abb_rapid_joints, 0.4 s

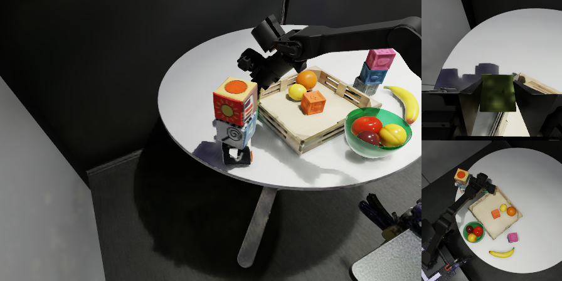R joints 18 151 130 -30 -7 -9, 612 224 115, 56 31 -77, 49 -87 1, 44. Camera 64 545 572, 66 -23 -72, -42 -90 -10
MoveAbsJ [18.3,150.9,129.9,-29.7,-7.0,-9.0], vmax, fine, tool0;
g_MoveTo 44.3;

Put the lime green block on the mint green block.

MoveAbsJ [18.2,151.9,128.2,-27.1,-7.1,-9.0], vmax, fine, tool0;
g_MoveTo 38.4;
